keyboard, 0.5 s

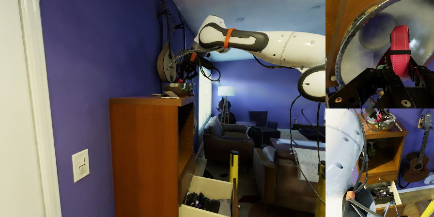R 102 -49 907, -44 80 41, -89 -46 -6, 28. Camera 643, 0 12 99, 100 2 0

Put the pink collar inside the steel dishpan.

> a4 f21 w3 k2 l2 x27
